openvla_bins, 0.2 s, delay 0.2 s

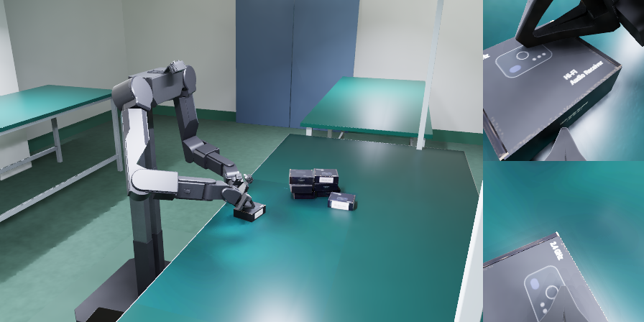R 45 186 1829, 71 43 56, 48 29 -83, 0. L -3 194 1907, 23 72 -65, -97 9 -25, 0. Camera 851, 0 -94 -34

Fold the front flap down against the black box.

126 124 122 128 136 129 0 127 122 137 129 128 128 1
